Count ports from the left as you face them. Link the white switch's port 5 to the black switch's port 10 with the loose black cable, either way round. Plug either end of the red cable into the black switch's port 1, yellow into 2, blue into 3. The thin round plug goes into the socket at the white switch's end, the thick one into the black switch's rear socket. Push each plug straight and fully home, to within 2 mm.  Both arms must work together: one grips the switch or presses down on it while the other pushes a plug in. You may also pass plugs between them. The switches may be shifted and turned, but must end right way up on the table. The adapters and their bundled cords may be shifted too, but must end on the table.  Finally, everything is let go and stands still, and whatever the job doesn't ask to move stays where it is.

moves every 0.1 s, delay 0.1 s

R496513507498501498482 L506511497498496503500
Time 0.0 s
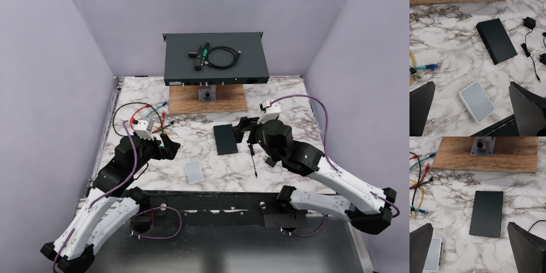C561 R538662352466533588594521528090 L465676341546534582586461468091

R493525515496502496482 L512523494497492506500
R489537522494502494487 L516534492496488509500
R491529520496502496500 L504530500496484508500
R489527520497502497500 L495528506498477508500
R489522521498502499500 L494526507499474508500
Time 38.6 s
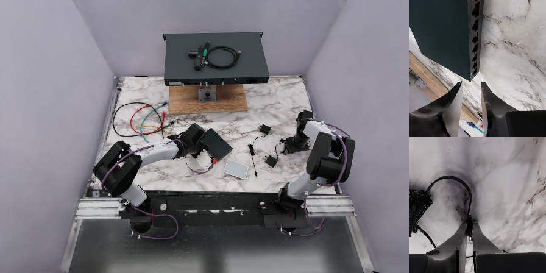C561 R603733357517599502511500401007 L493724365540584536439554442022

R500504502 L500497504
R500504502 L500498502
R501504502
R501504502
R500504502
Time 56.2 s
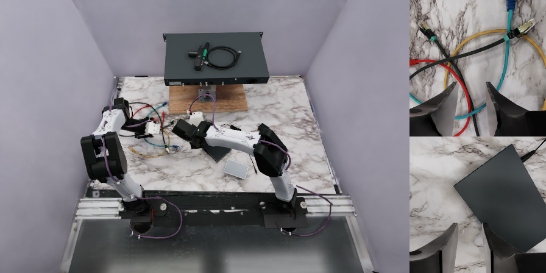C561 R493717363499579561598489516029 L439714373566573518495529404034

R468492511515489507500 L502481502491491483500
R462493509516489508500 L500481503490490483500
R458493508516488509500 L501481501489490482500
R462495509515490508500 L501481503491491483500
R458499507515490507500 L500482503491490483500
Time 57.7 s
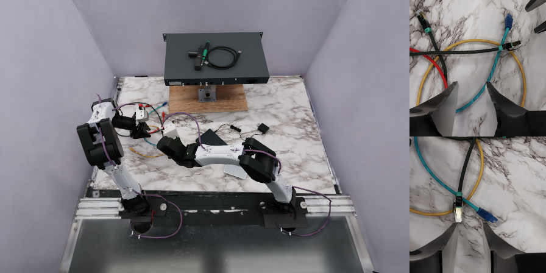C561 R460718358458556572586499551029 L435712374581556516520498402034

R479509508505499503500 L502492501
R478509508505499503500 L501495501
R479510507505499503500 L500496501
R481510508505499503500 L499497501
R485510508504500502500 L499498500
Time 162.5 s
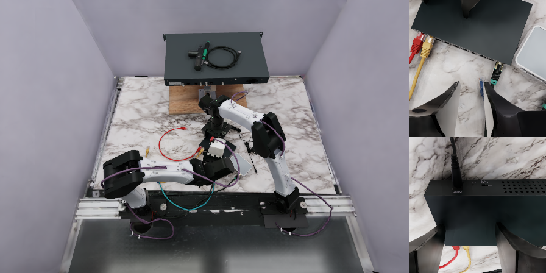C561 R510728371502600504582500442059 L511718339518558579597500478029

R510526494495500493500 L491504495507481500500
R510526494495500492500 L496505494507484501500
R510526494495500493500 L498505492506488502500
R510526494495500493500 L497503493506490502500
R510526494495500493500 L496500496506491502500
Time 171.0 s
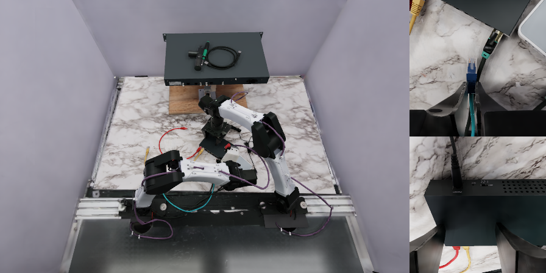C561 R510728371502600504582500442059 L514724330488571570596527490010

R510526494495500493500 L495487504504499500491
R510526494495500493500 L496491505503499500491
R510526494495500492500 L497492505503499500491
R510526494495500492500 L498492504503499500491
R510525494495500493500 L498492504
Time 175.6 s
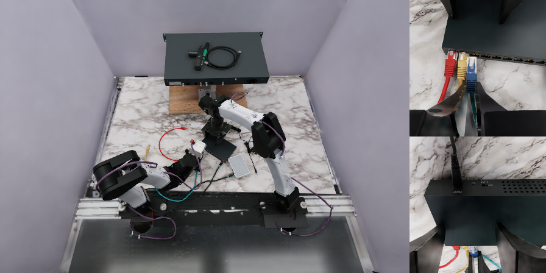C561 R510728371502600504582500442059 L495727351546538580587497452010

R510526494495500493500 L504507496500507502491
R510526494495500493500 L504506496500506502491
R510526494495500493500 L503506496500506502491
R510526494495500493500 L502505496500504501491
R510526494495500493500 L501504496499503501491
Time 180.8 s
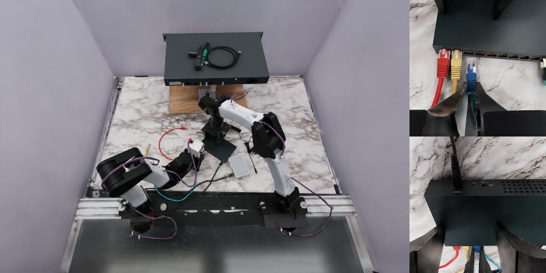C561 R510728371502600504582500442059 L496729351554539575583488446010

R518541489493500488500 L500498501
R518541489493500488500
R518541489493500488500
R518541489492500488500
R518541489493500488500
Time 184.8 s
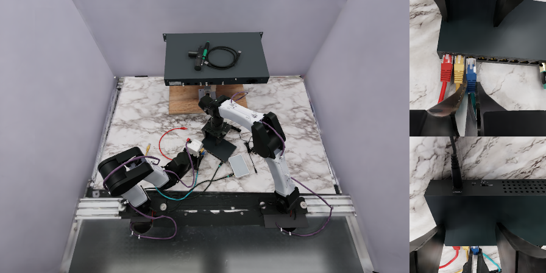C561 R510728371502600504582500442059 L496728352555534576583488445010

R518541489492500488500 L497502498502499500491
R518541489492500488500 L498502498
R518541489493500488500 L498503498502500501491
R518541489493500488500 L498503497
R518541489493500488500 L498503497502500501491
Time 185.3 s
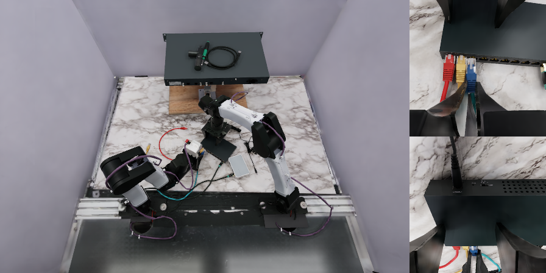C561 R510728371502600504582500442059 L495728352555531578583489446010

R518541489492500488500 L498503497
R518541489492500488500 L498503497502500500491
R518541489493500488500 L498503497
R518541489493500488500 L498504497
R518541489493500488500 L499503497501501501491
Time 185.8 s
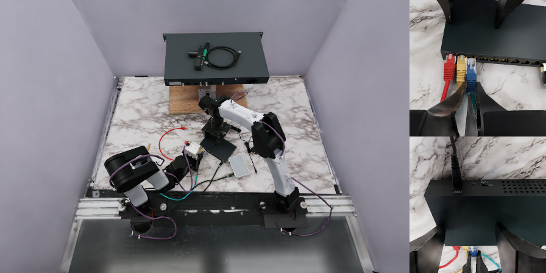C561 R510728371502600504582500442059 L495727351555528579583490446010

R518541489493500488500 L498504496
R518541489492500488500 L498504496501501501491
R518541489492500488500 L498504497
R518541489493500488500 L499503497501500501491
R518541489493500488500 L499503497501500501491
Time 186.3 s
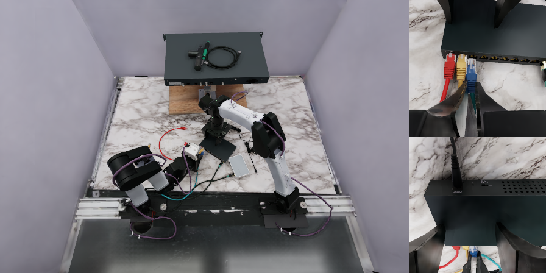C561 R510728371502600504582500442059 L495727351555526579583491445010

R518541489493500488500 L499503497502500501491
R518541489493500488500 L499503498
R518541489492500488500 L499502498
R518541489492500488500 L500501500
R518541489493500488500 L501502501
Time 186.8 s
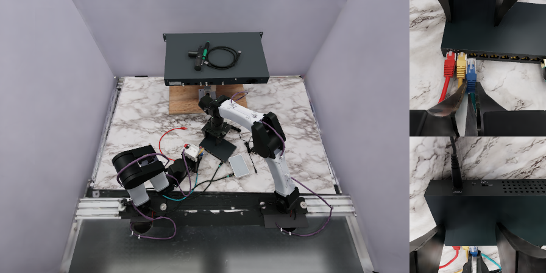C561 R510728371502600504582500442059 L494728350555525580583492445010

R518541489493500488500 L502502502
R518541489493500488500 L503502503
R518541489493500488500 L504502504
R518541489493500488500 L504502505
R518541489493500488500 L504502505
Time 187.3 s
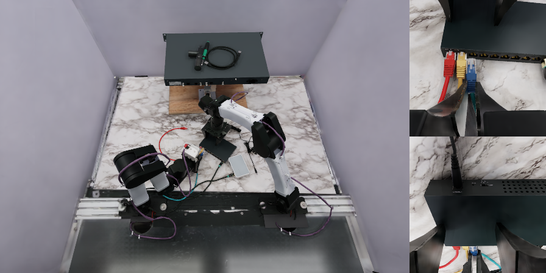C561 R510728371502600504582500442059 L495728350555525580583492445010

R518541489493500488500 L504500505
R518541489492500488500 L505499504
R518541489492500488500 L505499503
R518541489493500488500 L505499503
R518541489493500488500 L505499503
R518541489493500488500 L505499503
R518541489492500488500 L504498503
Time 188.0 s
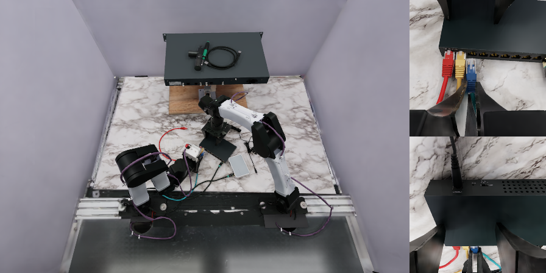C561 R510728371502600504582500442059 L495729351555526579583493445010

R518541489493500488500 L502498503
R518541489493500488500 L501498502
R518541489493500488500 L500498502
R518541489493500488500 L500498502
R518541489492500488500 L500498502
R518541489493500488500 L499498501
R518541489493500488500
R518541489492500488500
R518541489493500488500
R518541489493500488500
R518541489493500488500 L499498501
R518541489493500488500 L500498501
R518541489492500488500 L500498501
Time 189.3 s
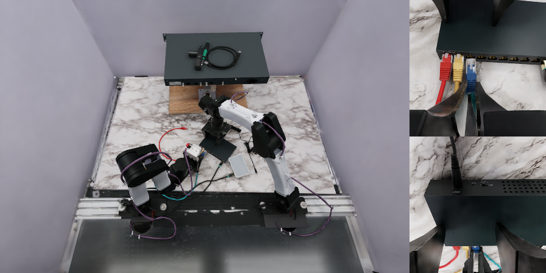C561 R510728371502600504582500442059 L496729351555526579583492445010

R518541489493500488500 L501498501
R518541489493500488500 L502498502
R518541489493500488500 L502498503
R518541489492500488500 L503498503499501500491
R518541490493500488500 L504498503
R518541489493500488500 L504498503
R518541489493500488500 L504498502
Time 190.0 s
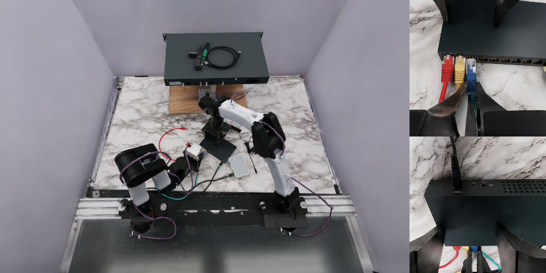C561 R510728371502600504582500442059 L496729352555527579583493445010

R518541489492500488500 L504498502
R518541489493500488500 L504497502
R518541489493500488500 L504497502
R518541489493500488500 L504497502
R518541489493500488500 L504497502
R518541489492500488500 L504497502
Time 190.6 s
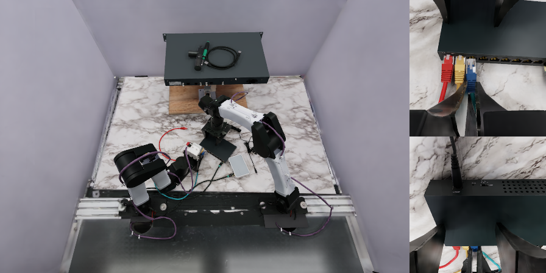C561 R510728371502600504582500442059 L496729352555527579583493445010

R518541489492500488500 L504497502
R518541489493500488500 L502497500
R518541489493500488500 L501497498502501499491
R518541489493500488500 L500497496
R518541489493500488500 L499497494503501499491
R518541489492500488500 L497497492503501498491
R518541489493500488500 L496498490503501498491
R518541489493500488500 L495500492
R518541489492500488500 L495503493
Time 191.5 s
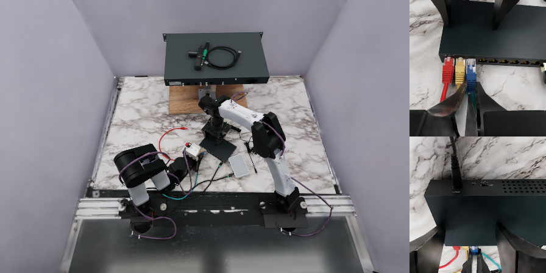C561 R510728371502600504582500442059 L496727352556524579582492444010

R518541489492500488500 L495505493
R518541489493500488500 L496506493
R518541489493500488500 L496507493
R518541489493500488500 L496506494
R518541489492500488500 L496507495
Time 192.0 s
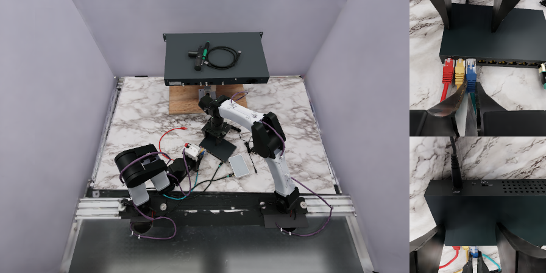C561 R510728371502600504582500442059 L495727351556522580583492444010

R518541489492500488500 L498507496
R518541489493500488500 L500507497
R518541489493500488500 L501506498
R518541489493500488500 L501505499
R518541489492500488500 L502505500
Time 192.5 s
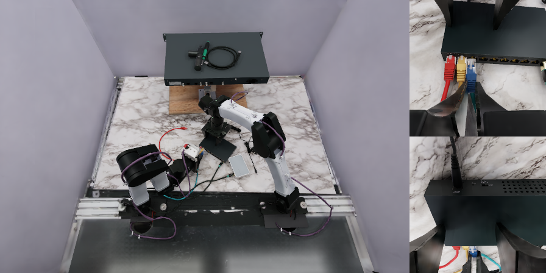C561 R510728371502600504582500442059 L495727351556522580583493445010

R518541489493500488500 L502505501499500502491
R518541489493500488500 L502505501
R518541489493500488500 L503504502
R518541489493500488500 L503503503
R518541489493500488500 L503503503
R518541489493500488500 L503502503
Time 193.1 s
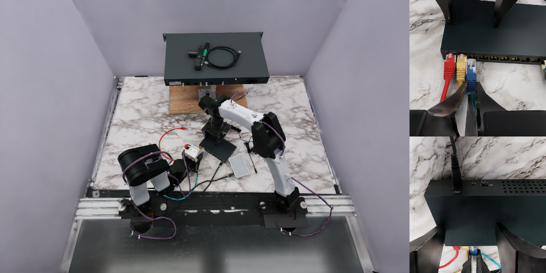C561 R510728371502600504582500442059 L495728351555523580583493445010

R518541489492500488500 L503502503
R518541490493500488500 L503502503
R518541489493500488500 L503502503
R518541489493500488500 L503501503
R518541489493500488500 L502500502
R518541489493500488500 L502498502
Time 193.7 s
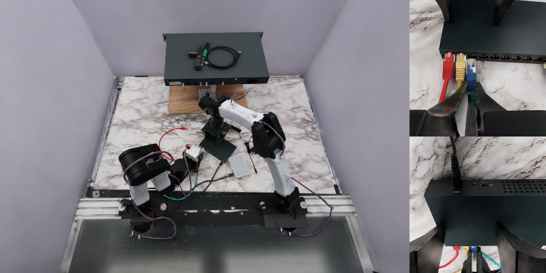C561 R510728371502600504582500442059 L495729351555525580583494445010

R518541489493500488500 L502498501
R518541489493500488500 L502498501
R518541489492500488500 L502497500
R518541489493500488500 L501497501
R518541489493500488500 L501497500
R518541489493500488500 L501498500
R518541489492500488500 L501498500
R518541489493500488500 L500498501
R518541489493500488500 L500498501
R518541489493500488500 L501498500
R518541489492500488500 L501498500
R518541489493500488500 L501498500
R518541489493500488500 L500498501
R518541489493500488500 L501498500
R518541489492500488500 L500498500
R518541489493500488500 L500498500
R518541489493500488500 L500498501
R518541489493500488500 L500498500
R518541489492500488500 L501498500
R518541490493500488500 L501497500
R518541489493500488500 L500497500
R518541489493500488500 L500497501
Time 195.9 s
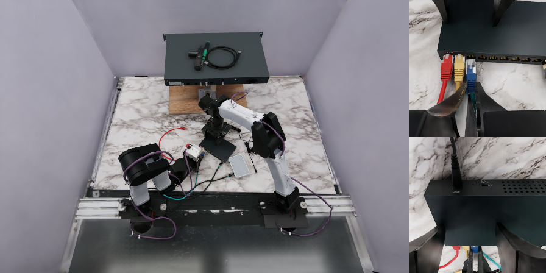C561 R510728371502600504582500442059 L496729351555524580583494444010

R518541489493500488500
R518541489493500488500
R518541489492500488500
R518541489492500488500
R518541489493500488500
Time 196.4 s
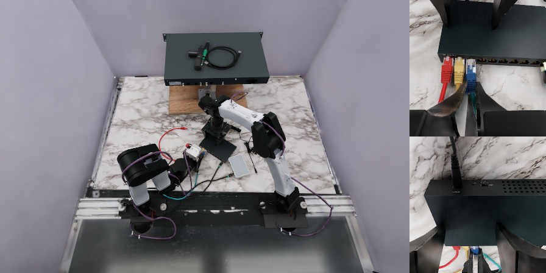C561 R510728371502600504582500442059 L496728352556524580583494444010

R518541489493500488500
R518541489493500488500
R518541489493500488500
R518541489493500488500
R518541489492500488500 L500502500
R518541489492500488500
R518541489493500488500
R518541489493500488500 L500502501
R518541489493500488500 L501502501
R518541489493500488500 L501502502
R518541489493500488500 L502502502500500499491
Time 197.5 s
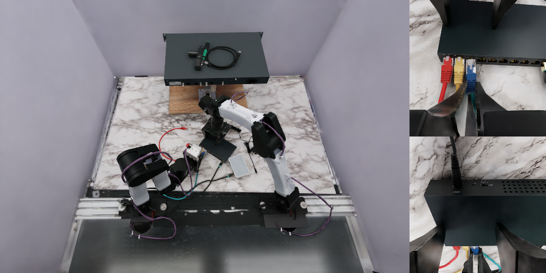C561 R510728371502600504582500442059 L496728352556524580583494444010

R518541489493500488500 L502501502
R518541489492500488500 L502500502
R518541489492500488500 L502499502
R518541489492500488500 L502498502
R518541489493500488500 L502498502
R518541489493500488500 L502498502
R518541489493500488500 L502498502
R518541489492500488500 L502498502
R518541489492500488500 L502498502
R518541489492500488500 L502498502
R518541489493500488500 L502498502
R518541489493500488500 L500497500
R518541489492500488500 L499497498
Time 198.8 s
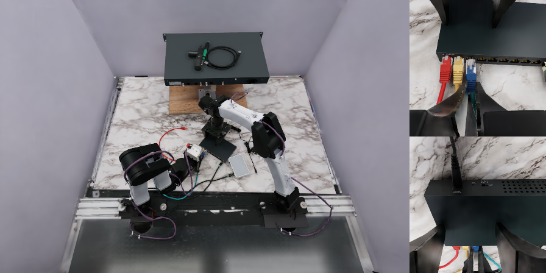C561 R510728371502600504582500442059 L496729352556524579583494444010

R518541489492500488500 L497496496
R518541489493500488500 L495495494
R518541489492500488500 L495495494
R518541489492500488500 L495496495
R518541489493500488500 L495498495
R518541489493500488500 L494499495
R518541489492500488500 L495499496
R518541489492500488500 L495499497
R518541489493500488500 L496500498
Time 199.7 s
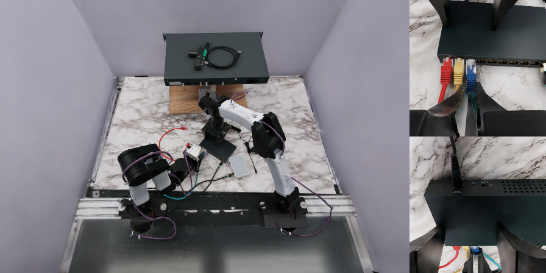C561 R510728371502600504582500442059 L496728352556523580583493444010

R518541489493500488500 L497501499
R518541489493500488500 L498502499
R518541489492500488500 L498503499
R518541489493500488500 L499503500
R518541489492500488500 L499503500
R518541489493500488500 L500503500
R518541489493500488500 L500503500
R518541489493500488500 L500503500
R518541489492500488500 L500502500
R518541489492500488500 L500503500
R518541489493500488500 L500503500
R518541489493500488500 L500502500
R518541489493500488500 L500502500
R518541489492500488500 L500502500
R518541489492500488500 L500502500
R518541489493500488500 L500502499
R518541489493500488500 L500502499
R518541489492500488500
R518541489492500488500
R518541489493500488500
R518541489493500488500
R518541489493500488500
R518541489492500488500 L500502499
R518541489492500488500 L500503499
R518541489493500488500 L500503499
R518541489493500488500 L500504499
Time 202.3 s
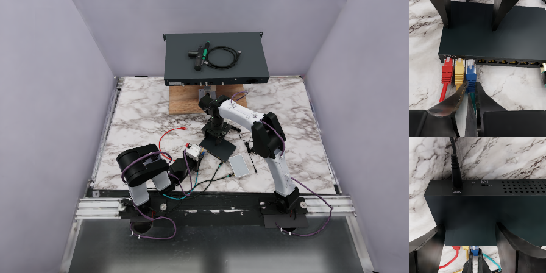C561 R510728371502600504582500442059 L496728352556523580583493444010

R518541489492500488500 L499503499
R518541489492500488500 L499502499500500500491
R518541489492500488500
R518541489493500488500
R518541489493500488500
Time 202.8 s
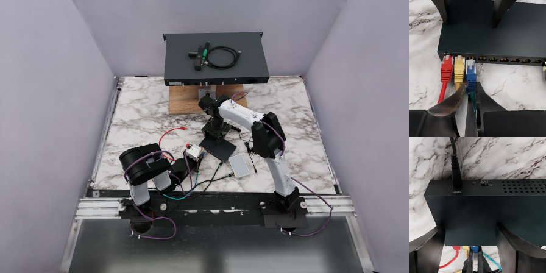C561 R510728371502600504582500442059 L496729352555524580583494444010

R518541489492500488500
R518541489492500488500
R518541489493500488500
R518541489493500488500
R518541489493500488500
R518541489492500488500 L500500500
R518541489492500488500 L500499500
R518541489493500488500 L500498500
R518541489493500488500 L501498501
R518541489492500488500 L501498501
R518541489492500488500 L501497502
R518541489493500488500 L502497502
R518541489493500488500 L502497503500500499491
R518541489493500488500 L503497503
R518541489492500488500 L503497503
R518541489492500488500 L503496503
R518541489493500488500 L503496503
R518541489493500488500 L503496503
R518541489492500488500 L503496503
R518541489492500488500 L502496503
R518541489493500488500 L502496503
R518541489493500488500 L502496503
R518541489492500488500 L502496502
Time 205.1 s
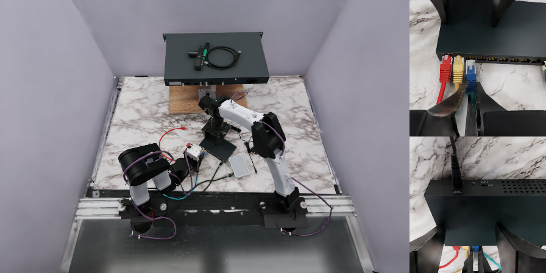C561 R510728371502600504582500442059 L496729352556525579582493444010

R518541489492500488500 L502496502
R518541489493500488500 L501496502
R518541489493500488500 L501496502
R518541489492500488500 L501496502
R518541489493500488500 L501496502
R518541489493500488500 L501496502
R518541489492500488500 L501496502
R518541489493500488500 L501496502
R518541489493500488500 L501496502
R518541489492500488500 L501496502
R518541489493500488500 L501496502
R518541489492500488500 L501496502
R518541489492500488500 L501496502
R518541489493500488500 L501496502
R518541489493500488500 L501497502
R518541489493500488500 L500498498499500500491
R518541489492500488500 L499499495497500501491
R518541489493500488500 L498500493495500503491
R518541489492500488500 L497505490493500505491
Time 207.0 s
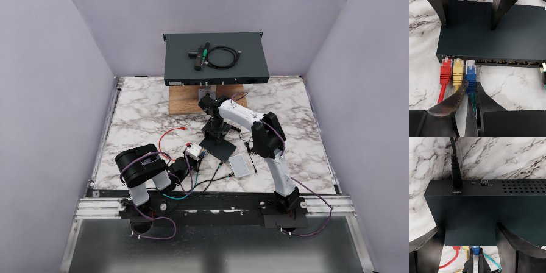C561 R510728371502600504582500442059 L496727352556525579583493444010

R518541489493500488500 L497509490492500506491
R518541489492500488500 L497513489491499508491
R518541489492500488500 L496517490490498510491
R518541489492500488500 L496517489490497510491
R518541489493500488500 L495518489489497511491
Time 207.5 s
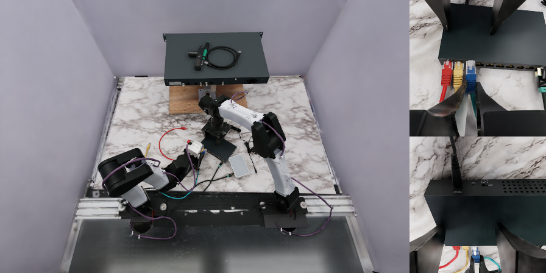C561 R510728371502600504582500442059 L497725352554529579584492446010

R518541489493500488500 L494519488489497511491
R518541489492500488500 L494520488489497511491
R518541489492500488500 L494520487489497511491
R518541489492500488500 L493521486489497512491
R518541489492500488500 L492521486488496512491
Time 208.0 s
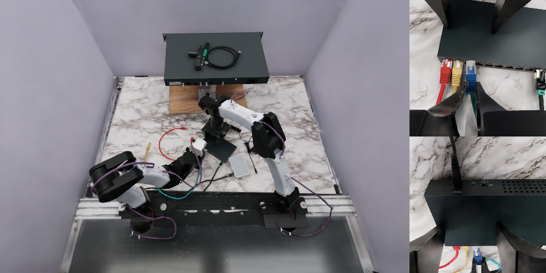C561 R510728371502600504582500442059 L498724351548538579587493450010

R518541489492500488500 L491521486488496512491
R518541489492500488500 L490522486488496512491
R518541489492500488500 L489522485489496513491
R518541489493500488500 L488522485489497513491
R518541489493500488500 L488523486489498513491
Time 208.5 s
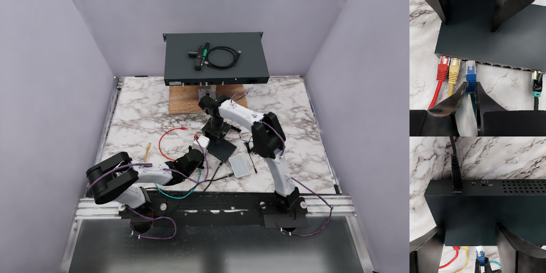C561 R510728371502600504582500442059 L499724351543546578589494455010

R518541489492500488500 L487525487489499512491
R518541489492500488500 L487526488489499512491
R518541489493500488500 L488528488488500511491
R518541489493500488500 L489529487488501511491
R518541489492500488500 L489531487487501511491
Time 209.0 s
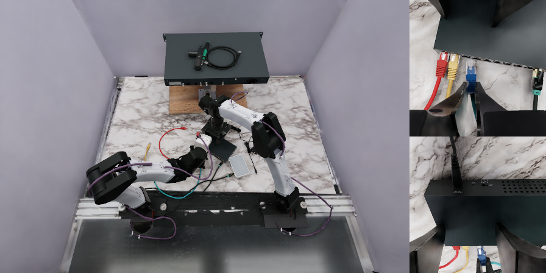C561 R510728371502600504582500442059 L499724350539553575590495457010

R518541489492500488500 L489530487488501510491
R518541489492500488500 L490528486490502509491
R518541489492500488500 L490527486491502509514
R518541489493500488500 L490526486492502508506
R518541489492500488500 L491525486492502508500
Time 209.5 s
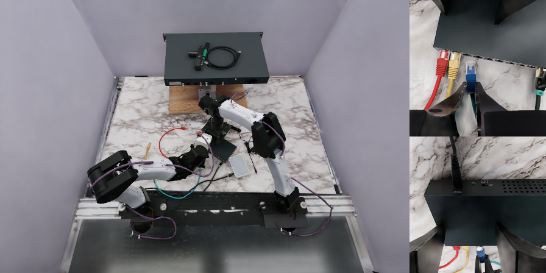C561 R510728371502600504582500442059 L498726350537557573590496458014

R518541489492500488500 L491522488493502507500
R518541489492500488500 L493516490495501505500
R518541489492500488500 L495509493497501503500
R518541489492500488500 L496507495
R518541489493500488500 L496507496
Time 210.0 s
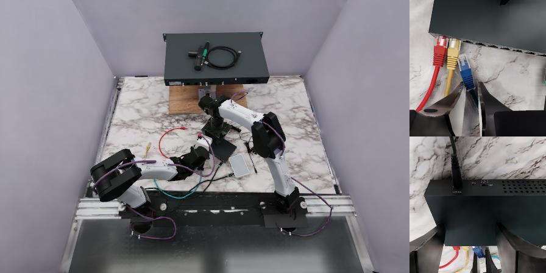C561 R510728371502600504582500442059 L497730348535563570590498457016

R518541489492500488500 L496507497
R518541489492500488500 L496507497
R518541489493500488500 L496508497
R518541489492500488500 L496508497
R518541489492500488500 L496508497
R518541489492500488500 L496507497
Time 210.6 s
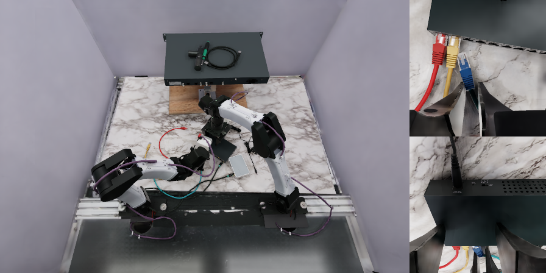C561 R510728371502600504582500442059 L497731348535564569590498457016

R518541489492500488500 L496506497
R518541489493500488500 L496506497
R518541489493500488500 L496505497
R518541489492500488500 L496505497
R518541489492500488500 L497505497
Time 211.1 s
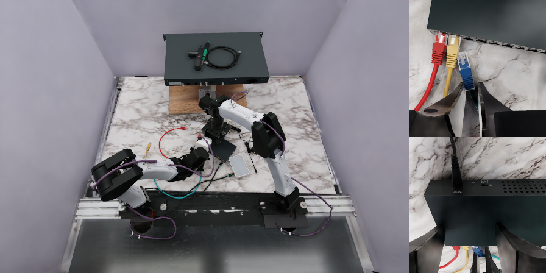C561 R510728371502600504582500442059 L496732348535563569590497457016

R518541489492500488500 L497504498
R518541489493500488500 L498503498
R518541489493500488500 L498503498
R518541489492500488500 L499502499
R518541489492500488500 L499502499
R518541489493500488500 L498502499
R518541489492500488500 L498502499
R518541489492500488500 L498502499
R518541489492500488500 L499502499
R518541489492500488500 L499502499
R518541489492500488500 L499502499
R518541489493500488500 L499501500497498502500
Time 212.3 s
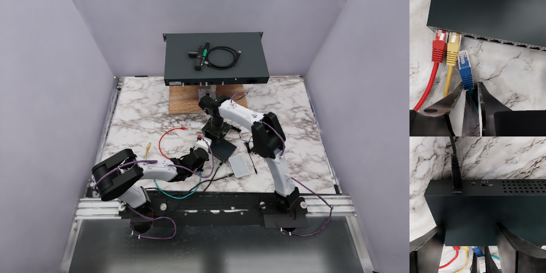C561 R510728371502600504582500442059 L496732348535563569590498457016

R518541489493500488500 L499501500494496502500
R518541489492500488500 L499500501492495503500
R518541489492500488500 L498500502490493503500
R518541489493500488500 L498499502490493502500
R518541489493500488500 L499498502489493502500
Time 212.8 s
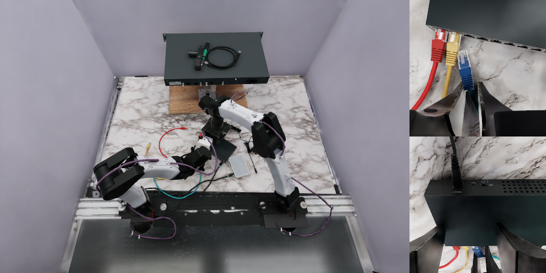C561 R510728371502600504582500442059 L496732348530568567592499460016

R518541489492500488500 L499498503489492501500
R518541489492500488500 L499497503489492501500
R518541489492500488500 L499496504489492500500
R518541489493500488500 L500495504489491500500
R518541489493500488500 L500494504489491500500
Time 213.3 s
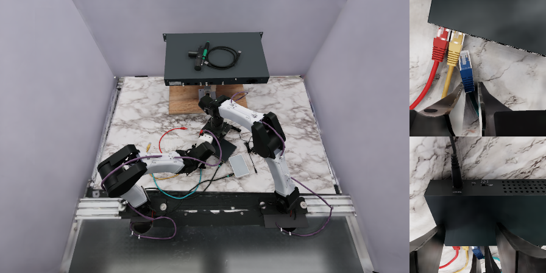C561 R510728371502600504582500442059 L496733348523576560594498466016

R518541489492500488500 L500494505490491500500
R518541489492500488500 L500493505493493499500
R518541489492500488500 L501493505496495498500
R518541489493500488500 L501492505498496498500
R518541489493500488500 L502492505499497498500
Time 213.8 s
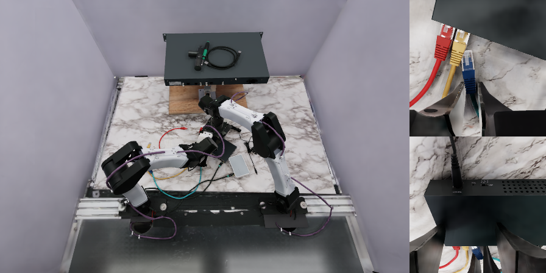C561 R510728371502600504582500442059 L495733348518582554596498472016

R518541489492500488500 L502492506500497498500
R518541489492500488500 L503492507501497497500
R518541489492500488500 L505492507502498497500
R518541489493500488500 L506492507503499497500
R518541489493500488500 L506493507503499497500
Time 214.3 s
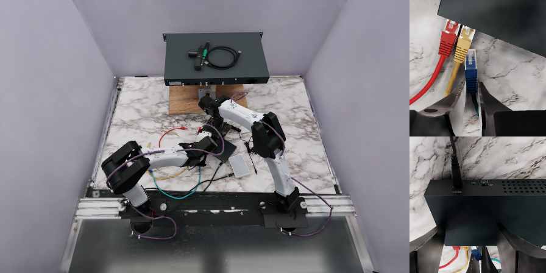C561 R510728371502600504582500442059 L494733347516584552597497475016

R518541489492500488500 L506494506503500497500
R518541489492500488500 L505495505503500498500
R518541489492500488500 L505495505503500498500
R518541489493500488500 L504495504503500498500
R518541489493500488500 L504496504
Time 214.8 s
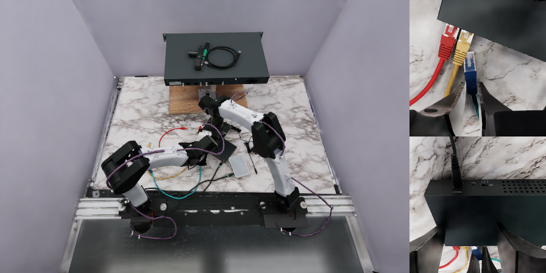C561 R510728371502600504582500442059 L495732348517584552597496475016

R518541489492500488500 L502497503
R518541489492500488500 L501498502
R518541489493500488500
R518541489493500488500
R518541489492500488500
